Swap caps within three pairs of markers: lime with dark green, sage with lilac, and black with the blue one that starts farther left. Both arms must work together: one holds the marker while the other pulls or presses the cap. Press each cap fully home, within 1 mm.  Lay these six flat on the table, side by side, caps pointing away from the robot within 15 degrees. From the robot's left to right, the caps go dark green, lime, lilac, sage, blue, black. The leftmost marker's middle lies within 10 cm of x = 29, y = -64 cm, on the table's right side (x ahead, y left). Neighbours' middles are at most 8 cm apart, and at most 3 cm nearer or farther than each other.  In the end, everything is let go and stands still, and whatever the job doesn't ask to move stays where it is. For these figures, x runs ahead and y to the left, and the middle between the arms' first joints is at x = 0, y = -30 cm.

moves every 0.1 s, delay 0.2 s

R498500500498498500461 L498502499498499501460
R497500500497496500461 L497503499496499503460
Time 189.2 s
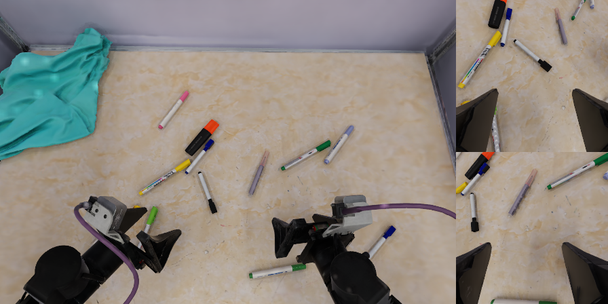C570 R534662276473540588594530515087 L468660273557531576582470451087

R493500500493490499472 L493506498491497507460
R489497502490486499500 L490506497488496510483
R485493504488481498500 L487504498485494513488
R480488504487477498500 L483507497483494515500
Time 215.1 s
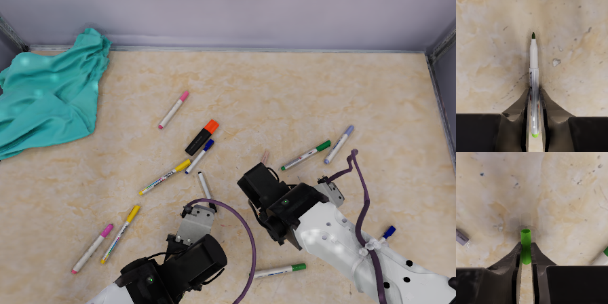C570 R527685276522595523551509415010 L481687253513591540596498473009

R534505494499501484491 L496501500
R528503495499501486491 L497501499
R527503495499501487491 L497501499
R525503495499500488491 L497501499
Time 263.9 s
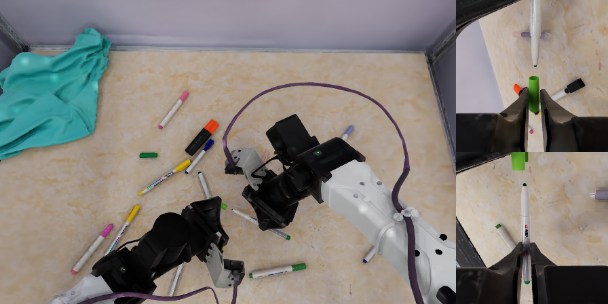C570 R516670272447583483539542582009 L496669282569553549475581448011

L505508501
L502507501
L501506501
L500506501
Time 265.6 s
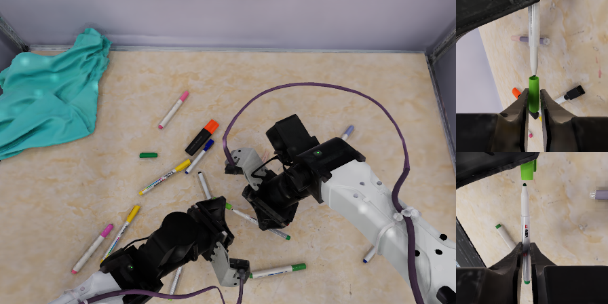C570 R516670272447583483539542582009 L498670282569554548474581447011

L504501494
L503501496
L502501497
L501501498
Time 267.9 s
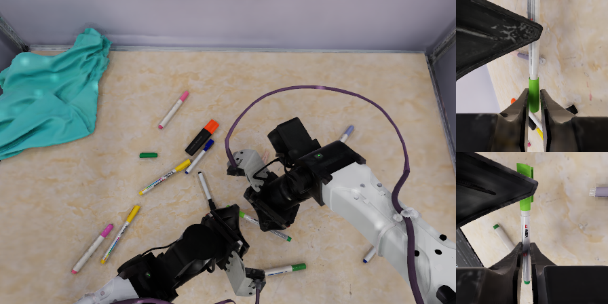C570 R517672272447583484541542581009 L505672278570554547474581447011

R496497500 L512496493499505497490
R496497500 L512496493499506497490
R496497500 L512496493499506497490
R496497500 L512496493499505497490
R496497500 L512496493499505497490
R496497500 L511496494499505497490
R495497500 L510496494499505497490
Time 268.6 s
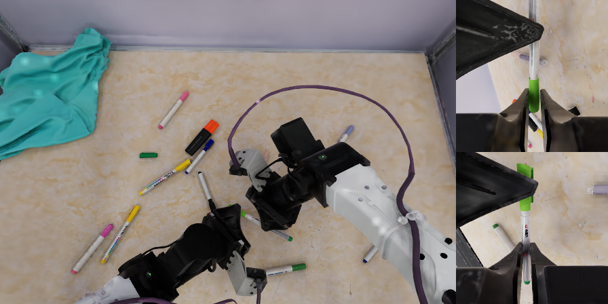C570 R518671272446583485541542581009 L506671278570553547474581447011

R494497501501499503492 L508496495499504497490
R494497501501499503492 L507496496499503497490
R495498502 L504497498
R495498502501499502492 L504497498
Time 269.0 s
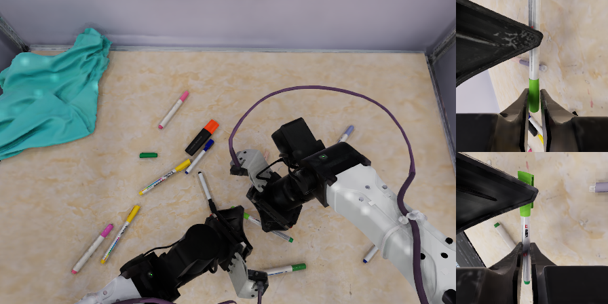C570 R518671271446583484542543580009 L508671277572553545473581447011

R495498502501499502492 L504497498
R495498502501499502492 L504497498
R495498502502499502492 L504497498
R495498502502499503492 L504497499
R495498502502499502492 L504497499
R495498502502499502492 L504497499
R495498502502499502492 L504497499
R495498502502499502492 L504497499
R495498502 L501497500501500500490
R495498502501498501492 L498496501502498501490
R495497503500498500492 L495496502502496502490
R495497503 L492496504503495503490
R495497503 L491496504503495503522
R495498504 L491497504502495503522
R495498504 L491497504502495503520
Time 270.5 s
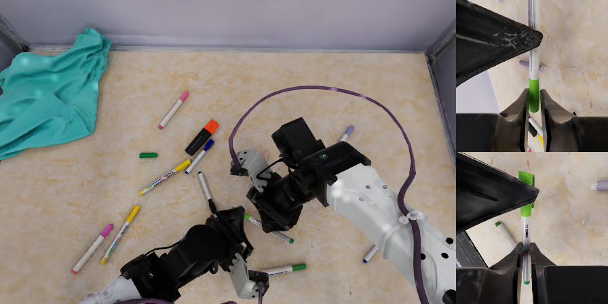C570 R518671271446583483542543580009 L508671277572553545474581447011

R510508502500500493492 L482500511502491505500
R515513501498501491492 L479501513503490505500
R515513501498501491492 L479501514503490505500
R515512500499501491492 L480501513503491505500
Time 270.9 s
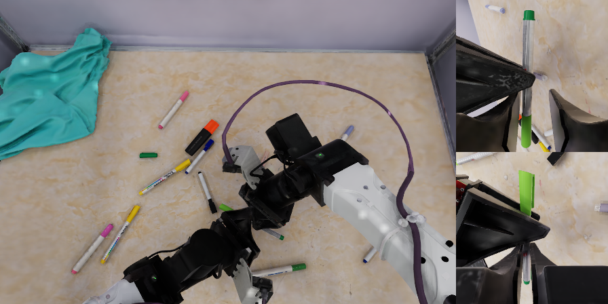C570 R513667272440578483536545582009 L511670275575552541473581448031

R515510500499501492492 L481500513503491505500
R513507499500501493492 L483501511503492504500
R511505498500501494492 L480499507502493504500
R508504498500501496492 L478498501502494504500
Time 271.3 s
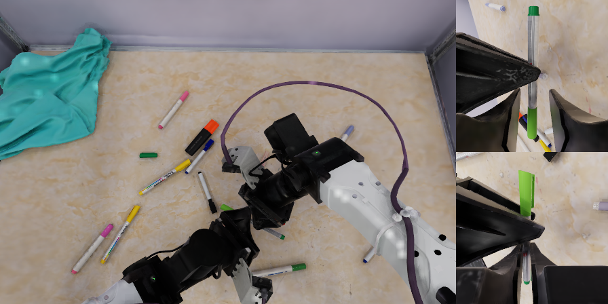C570 R514669272443580482537544582009 L510670275574552543473581448032

R505503498 L477497495501496504500
R503502498 L478499490500498503500
R507500499500503499492 L479505496497498505500
R512499501501505499492 L478511501494497506500
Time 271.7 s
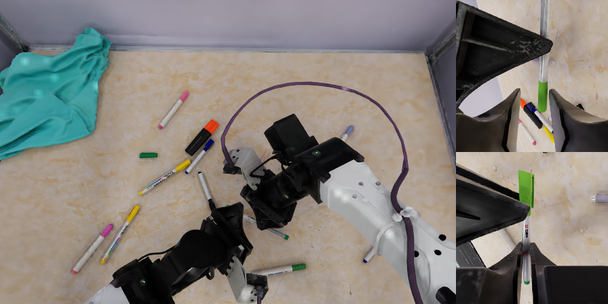C570 R515670272446583483539542582009 L506665276572551548476582449032

R523497505503512498492 L470515512488494509500
R532492510506517497492 L464514519483493510500
R524489511507515499492 L475508515485495507500
R524487516509517499492 L476505514483496505500
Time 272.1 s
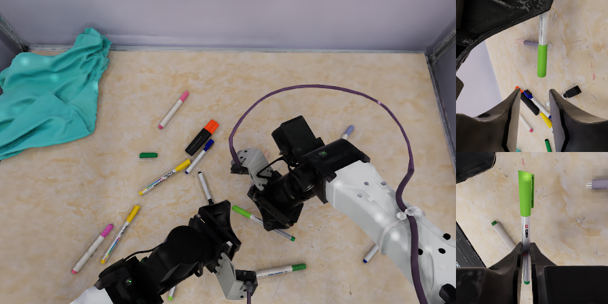C570 R521672272448584485545542579009 L498666278566556549475579444032

R525491517509518498492 L475509510480496506500
R523495513507516498492 L477510507480497505500
R528494516507519497492 L472511512479495506500
R529494519508520497492 L471518510476495507500
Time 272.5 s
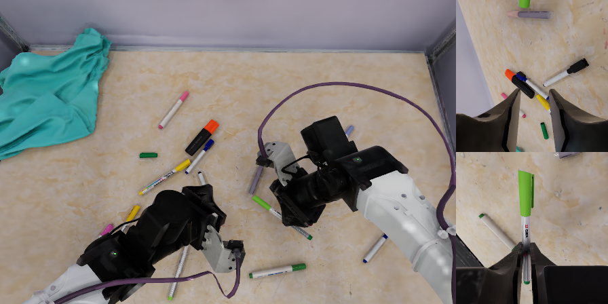C570 R528669275449586496556536575009 L491665285560564547475571434032

R525495516508518497492 L475522506476496506500
R529495517508519496492 L471523508475496506500
R530495519509520496492 L470523506473496506500
R526496518508518497492 L475520504476497505500
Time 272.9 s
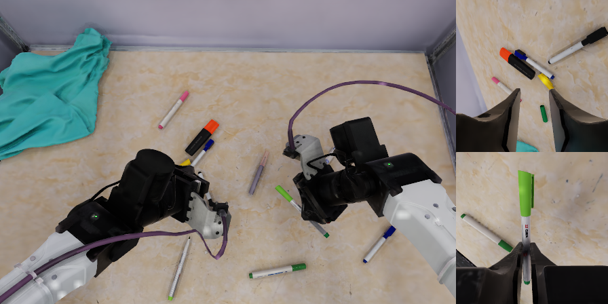C570 R540669278455589509571529564009 L480662294553573543481560422032

R529496519508520496492 L473520507475497504500
R531496519508520495492 L471522504473497504500
R527496517507518495492 L476521503476498503500
R530497519508519495492 L473523504475497503500
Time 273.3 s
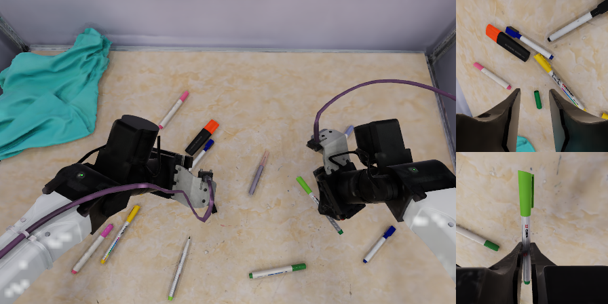C570 R549669282462590520582523552009 L471662301547582534486545412032

R532498520508520494492 L473525501473497502500
R528499518507518495492 L478523501475498501500
R532501519507520494492 L474529503474496500500
R534503520508521493492 L474533499473496500500
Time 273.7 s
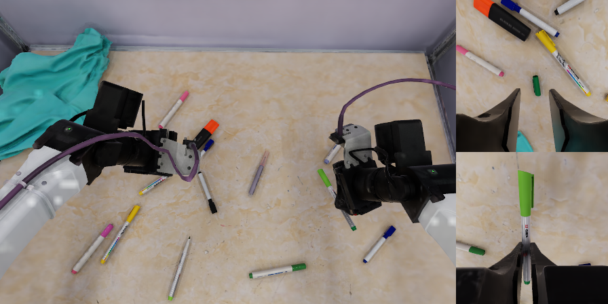C570 R559669285472592528591516538009 L462664309543587523492529405032

R529503518507519494492 L481530496476498499500
R531509520507520494492 L485529493479499499500
R533515521507520493492 L490526488481500498500
R528517519506518494492 L497520488484501498500
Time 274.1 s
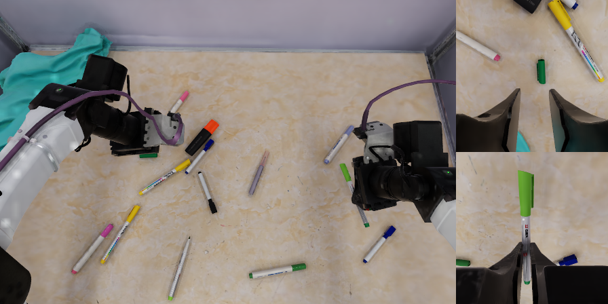C570 R568671288484593534597509522009 L453669315540591512499514401032

R525525517505516495492 L500517489487501497500
R521528517505514495492 L502515486489501497500
R514530516505510497492 L504513485491502497500
R510529515505508498492 L504513487492502497500
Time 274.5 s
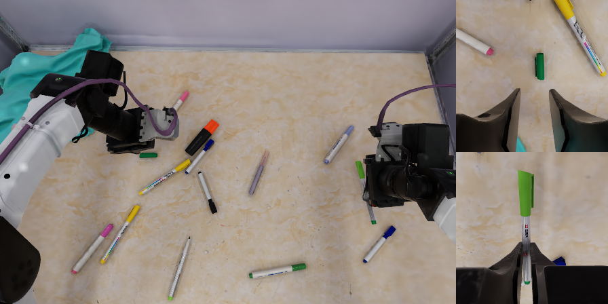C570 R576676290494593536600503508009 L450672316539592506500507400032

R505523514506505499492 L504513488492502497500
R503518514507504499492 L503512489493501498500
R503512513507504499492 L502511492494501499500
R502508513506504499492 L501505496497500499500
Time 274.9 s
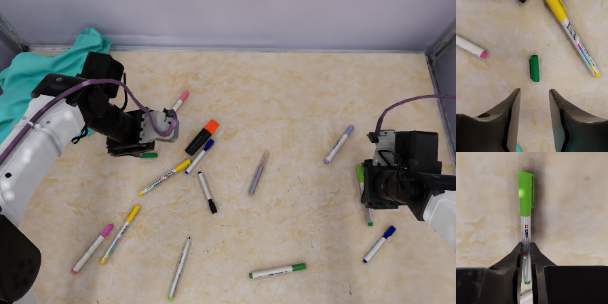C570 R579685290498594535600501504009 L451672314541591504499504400032

R502505511505504500492 L500501498
R502505508504504500492
R501504506503503500492
R501503506503503500492
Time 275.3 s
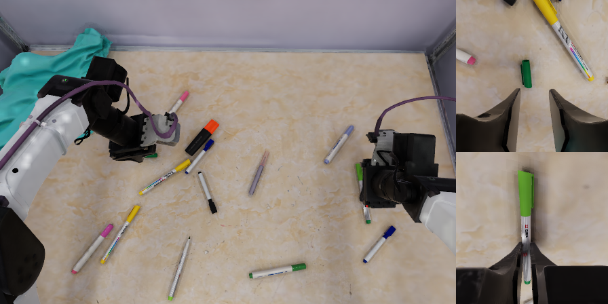C570 R579687292499592539600500503009 L452675312542591498499499400032

R501502505503503500518
R501501505502503500518
R501498504502503500516
R501495504
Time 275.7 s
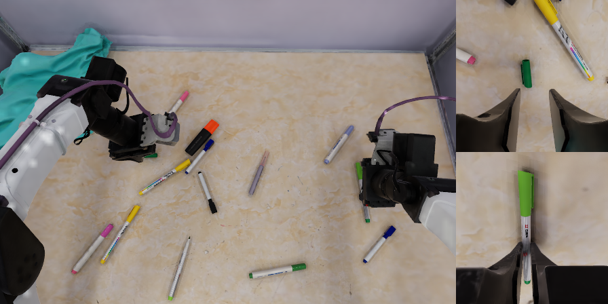C570 R579687293499592540600500502017 L451675312542591498499499400032

R501486504
R501477504
R493465501
R486452500503503499500
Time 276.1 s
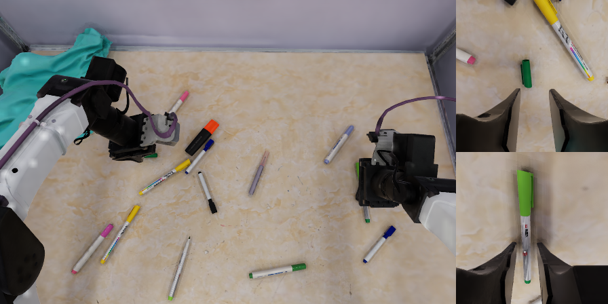C570 R579687292499592539600500502026 L451675312542591498499498400032

R486455503505503499500
R476460500505503500506 L500498500
R468470493503504500506 L500498501
R462473489502504500505 L500498501
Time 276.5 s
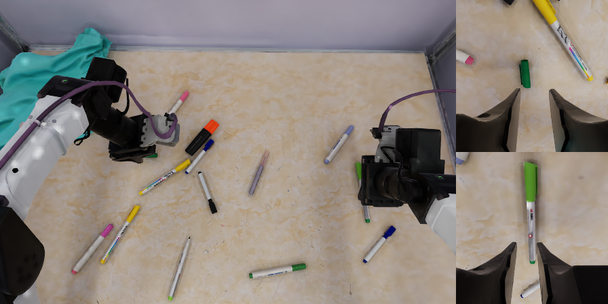C570 R577679291500592539600500500026 L451676312542591498499498400032

R458474489503505500500 L500498501
R459475488504507500500 L500498501
R459478488504508500500 L500498501
R471482492503508500500 L500498501
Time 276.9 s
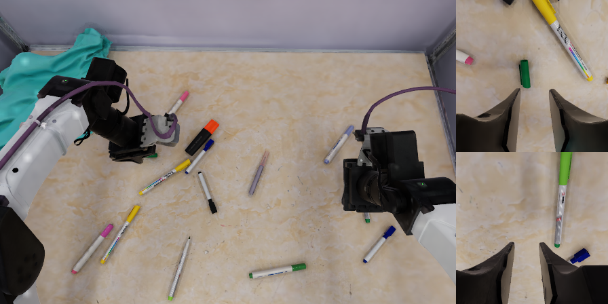C570 R565674287500592538600500500031 L451676312542591498499498400032

R471484492503508500500 L500498501
R469485492504509500500 L500498501
R461483491505508500500 L500498501
R466483495506506501500 L500498501
